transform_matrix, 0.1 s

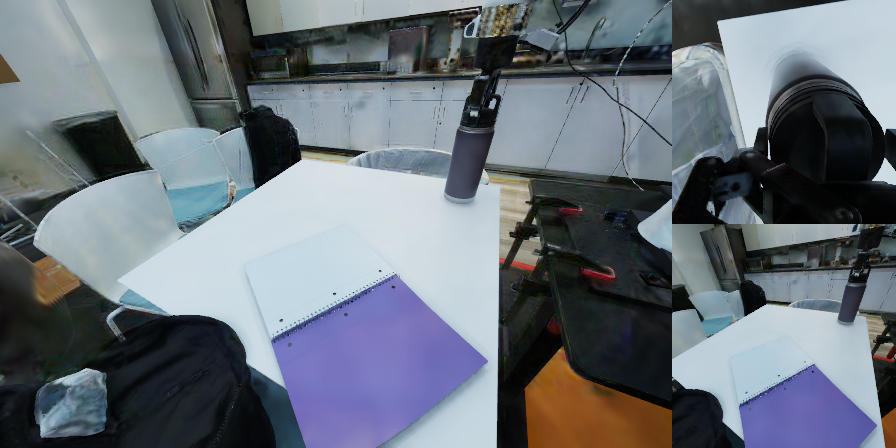R 369 -180 218, 0 0 -100, 20 98 0, 88. Camera 392 548 400, 39 -71 -59, -90 -43 -7
matrix: -0.980 0.200 0.004 0.369 0.200 0.980 0.002 -0.180 -0.003 0.003 -1.000 0.218; gripper: 0.088

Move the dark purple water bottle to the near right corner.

matrix: -0.979 0.201 -0.005 0.367 0.201 0.980 -0.002 -0.181 0.005 -0.003 -1.000 0.233
